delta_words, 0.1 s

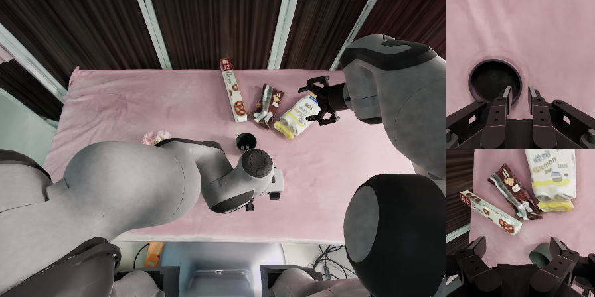R 246 655 441, -55 77 34, 33 57 -76, 85. L 57 811 184, 0 100 1, 3 1 -100, 23. Camera 857, -3 91 40, 100 3 0

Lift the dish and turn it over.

R right 0 open 1 L right 6 down 5 away 1 tipnear 1 cw 1
